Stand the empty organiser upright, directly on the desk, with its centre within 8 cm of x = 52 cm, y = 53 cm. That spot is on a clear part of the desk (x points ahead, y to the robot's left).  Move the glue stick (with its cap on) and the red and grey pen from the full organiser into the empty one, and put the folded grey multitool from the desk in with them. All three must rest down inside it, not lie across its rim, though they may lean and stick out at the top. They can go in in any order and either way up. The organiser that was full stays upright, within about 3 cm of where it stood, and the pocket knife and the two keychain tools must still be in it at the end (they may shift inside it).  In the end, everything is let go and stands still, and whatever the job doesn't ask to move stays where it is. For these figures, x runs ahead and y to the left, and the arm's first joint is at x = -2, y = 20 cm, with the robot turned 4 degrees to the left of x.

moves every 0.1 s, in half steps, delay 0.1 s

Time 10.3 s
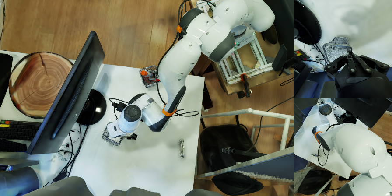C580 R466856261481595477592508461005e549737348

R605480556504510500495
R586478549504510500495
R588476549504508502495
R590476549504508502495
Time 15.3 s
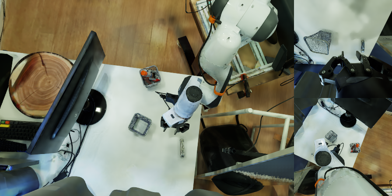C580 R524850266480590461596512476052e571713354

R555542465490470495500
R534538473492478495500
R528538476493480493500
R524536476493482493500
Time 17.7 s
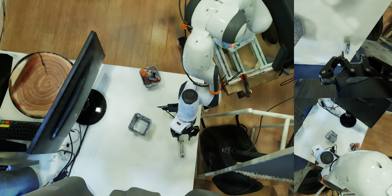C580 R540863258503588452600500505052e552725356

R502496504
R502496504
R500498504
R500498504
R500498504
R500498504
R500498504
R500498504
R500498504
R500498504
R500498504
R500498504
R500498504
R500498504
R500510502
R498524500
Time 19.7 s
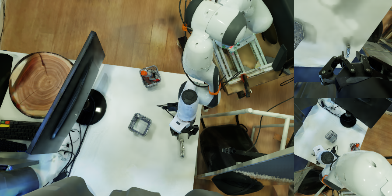C580 R541868260502589455600500504052e552727354

R499572458492500501500
R497560462492500501500
R495546466492500501500
R494536470492500503500
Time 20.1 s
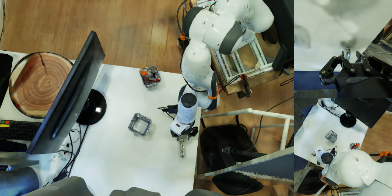C580 R541876258503589455600499504052e551733349

R494528474492500503500
R496522476492500503500
R496518476492500501500
R496516478492500501500
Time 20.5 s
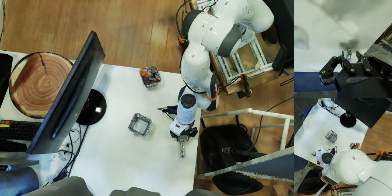C580 R541877258503589454600499504052e551735348

R496516478494500500500
R496516478494500500500
R499516482494500500460
R499514486496500500460
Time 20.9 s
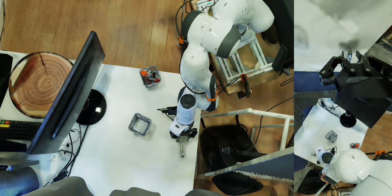C580 R541878256502588453600499504050e550736347

R499510492498500502460
R500502496500500502461
R500496498500500502470
R500494500500500500481
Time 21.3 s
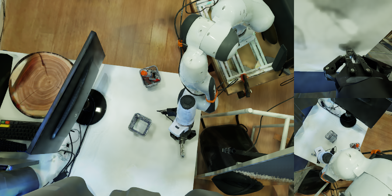C580 R541880255502588452600500504018e550739346

R498494502500500500482
R498494504500500500482
R498494504500500500482
R498494504
R498494504
R498494504
R498494504
R498478504502498504490
R500464504505494510490
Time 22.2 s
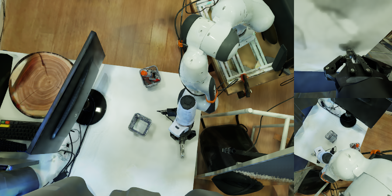C580 R540880254502587451600500504018e551737345

R495436508512488519490
R491414517518482527490
R482396526527478532490
R471386534531476536490
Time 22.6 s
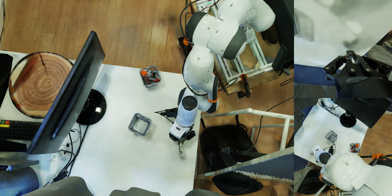C580 R537871254495589455599511512018e558730346

R461384541533474537490
R456386548533474537490
R454394550535474535490
R452402552535474535490
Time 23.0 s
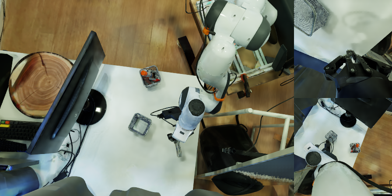C580 R529853257483593467592527527018e571717350

R450414550537472533490
R448422548539472531490
R441432545540472529490
R435438539540472529490
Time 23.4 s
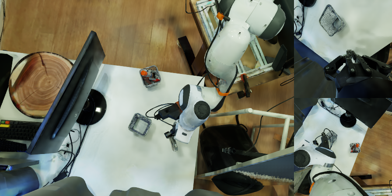C580 R521840264471594480582535545018e578709356

R429446536542472527490
R424454534544472527490
R422462532546474524490
R420468528546474522490
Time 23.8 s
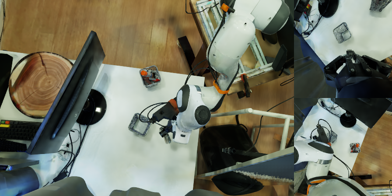C580 R510833270462592494570533563018e579707359

R420476528548474520490
R416484527548474520490
R414496525550474518490
R415504521547476516490
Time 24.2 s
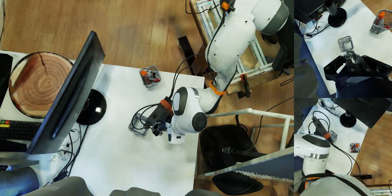C580 R499828276454588508558523578018e578708358

R433510509537484513490
R440510505533486511490
R448510502529488512490
R452506504527488510490
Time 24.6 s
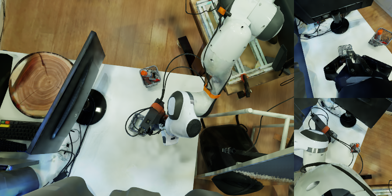C580 R491829280449584518551513585018e576711354

R456506502525490510490
R462504501523492508490
R466504499521494508490
R468502499519494509490
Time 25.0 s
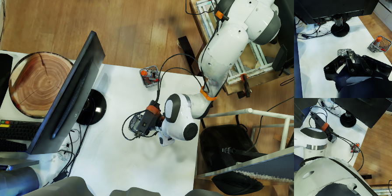C580 R486829281447581523547506588018e575713352

R470502498517494509490
R470502498517494509490
R474502498515494509490
R480502496513496507490
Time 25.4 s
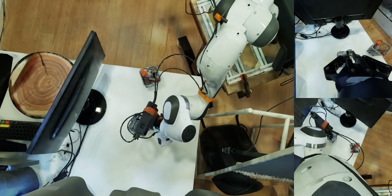C580 R484830282445579526545502590018e574714351

R485502493510498505490
R487502493508500505490
R489502493506500506490
R489502493506500506490
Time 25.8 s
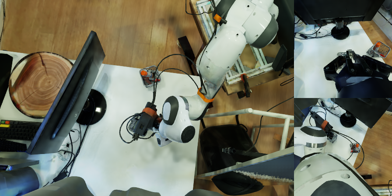C580 R483830283444579527544501590018e574715350

R491502493506500506490
R494502494
R496502496
hold
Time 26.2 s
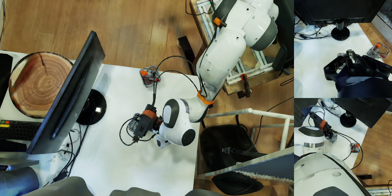C580 R482830281442577529543499590018e574716348

hold
hold
hold
hold
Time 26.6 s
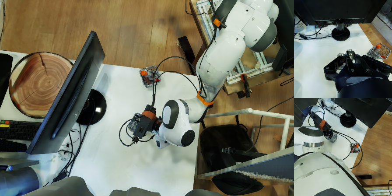C580 R481830281442576529544499590018e574717348

hold
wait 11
R502512500
R500528500
R498556500
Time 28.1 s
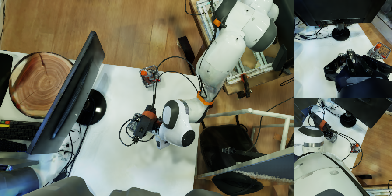C580 R482830281442576529544499590018e573717347

R496584498
R495578492
R493592489
R489596487
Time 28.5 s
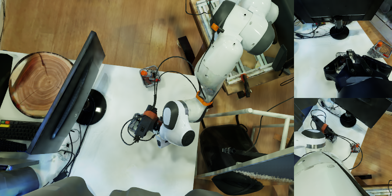C580 R483839283442576531545498589018e572720345

R487578485
R483580483
R480580482
R478570482
